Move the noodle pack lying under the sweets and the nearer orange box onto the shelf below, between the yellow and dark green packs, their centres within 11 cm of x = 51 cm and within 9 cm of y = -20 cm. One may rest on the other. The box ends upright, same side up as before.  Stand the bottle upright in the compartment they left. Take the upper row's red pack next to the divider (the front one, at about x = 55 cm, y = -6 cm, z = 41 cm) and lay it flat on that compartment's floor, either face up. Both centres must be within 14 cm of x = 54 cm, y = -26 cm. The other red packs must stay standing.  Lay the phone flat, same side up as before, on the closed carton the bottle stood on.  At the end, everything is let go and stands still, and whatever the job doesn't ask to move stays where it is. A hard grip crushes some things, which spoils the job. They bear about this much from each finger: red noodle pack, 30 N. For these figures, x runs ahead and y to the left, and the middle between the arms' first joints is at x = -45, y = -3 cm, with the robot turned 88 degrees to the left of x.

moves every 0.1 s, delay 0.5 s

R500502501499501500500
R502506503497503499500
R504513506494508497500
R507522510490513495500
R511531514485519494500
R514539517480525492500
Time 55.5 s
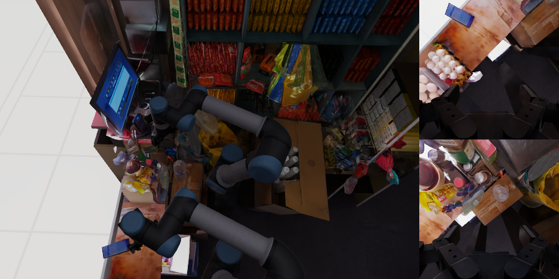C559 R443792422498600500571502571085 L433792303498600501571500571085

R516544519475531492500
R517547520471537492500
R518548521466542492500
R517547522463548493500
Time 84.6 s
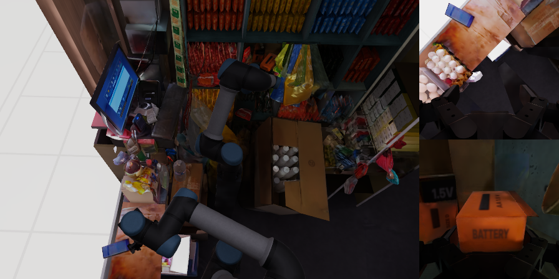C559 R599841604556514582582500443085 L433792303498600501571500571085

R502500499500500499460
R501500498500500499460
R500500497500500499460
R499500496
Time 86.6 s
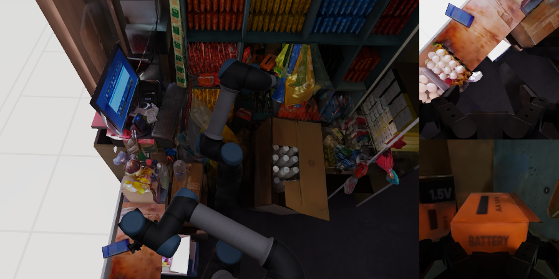C559 R599841604556513582582500443072 L433792303498600501571500571085

R492492495503500499490
R492492496
R492492496502500499490
R493492497
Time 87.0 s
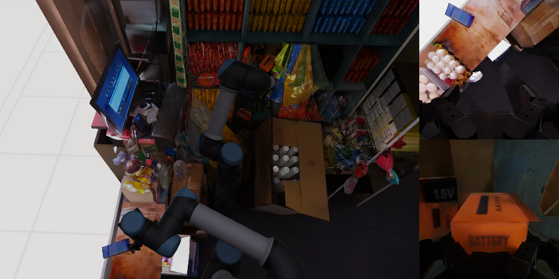C559 R598841602557510582582500443072 L433792303498600501571500571085

R493492497502500498490
R494492497503499498490
R494492498503499498490
R494492498503499498490
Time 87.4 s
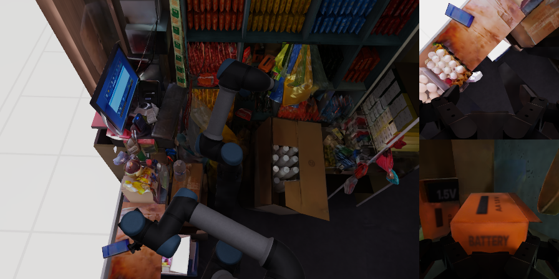C559 R596841601557509582582500443072 L433792303498600501571500571085

R495492498
R495492498
R494492498
R494492498
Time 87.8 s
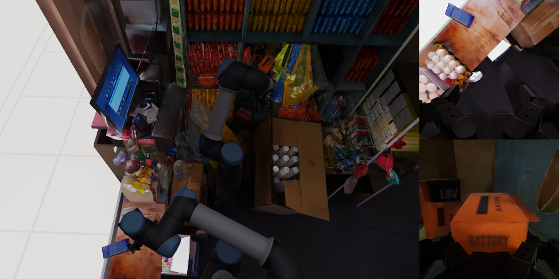C559 R595841600557508582582500443072 L433792303498600501571500571085

R494492498502500499490
R495492498
R495492498
R496492499
